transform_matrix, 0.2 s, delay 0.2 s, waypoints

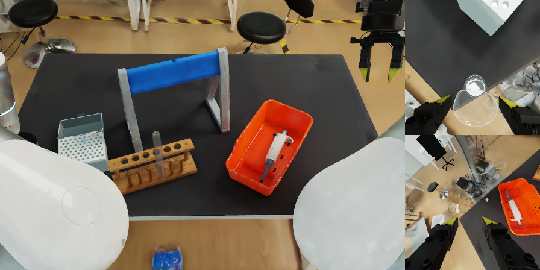R 655 -413 323, -61 1 -79, 53 74 -41, 46. L 517 491 76, -20 15 -97, -61 -79 0, 80. Camera 58 23 856, 63 -3 -78, -3 -100 2
right matrix: -0.585 0.534 -0.611 0.655 0.670 0.742 0.007 -0.413 0.457 -0.405 -0.792 0.323; gripper: 0.046
left matrix: 0.769 -0.607 -0.198 0.517 -0.588 -0.794 0.151 0.491 -0.249 0.000 -0.968 0.076; gripper: 0.080

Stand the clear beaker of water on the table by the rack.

right matrix: -0.587 0.530 -0.612 0.655 0.667 0.745 0.005 -0.413 0.459 -0.405 -0.791 0.323
left matrix: 0.768 -0.608 -0.203 0.517 -0.587 -0.794 0.157 0.491 -0.257 -0.001 -0.967 0.070; gripper: 0.076
